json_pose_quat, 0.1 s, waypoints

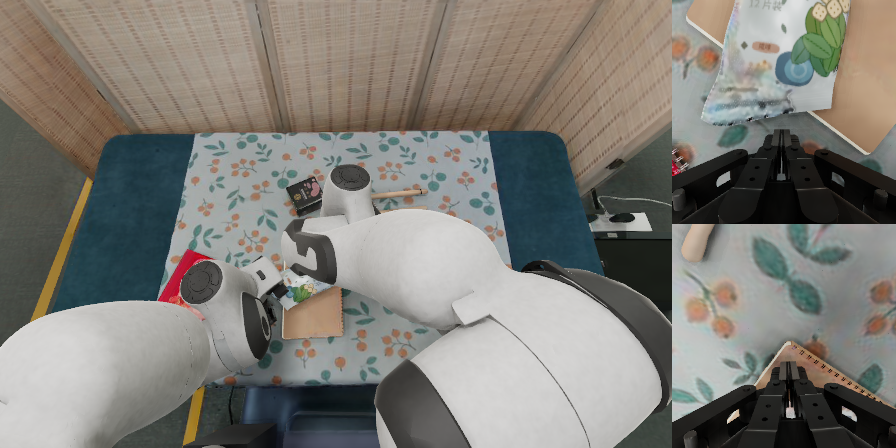R 485 -16 38, -8 11 -99, -80 -60 0, 1. L 360 147 35, 8 -11 -99, -80 -60 0, 1. Camera 194 -26 878, 41 0 -91, -3 -100 -1
{"right": {"position": [0.485, -0.016, 0.038], "rotation": [0.032, -0.892, 0.446, 0.063], "gripper": 0.001}, "left": {"position": [0.360, 0.147, 0.035], "rotation": [0.031, 0.892, -0.448, 0.060], "gripper": 0.001}}

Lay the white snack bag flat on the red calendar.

{"right": {"position": [0.482, -0.011, 0.038], "rotation": [0.031, -0.893, 0.445, 0.063], "gripper": 0.000}, "left": {"position": [0.364, 0.142, 0.036], "rotation": [0.031, 0.890, -0.450, 0.061], "gripper": 0.000}}
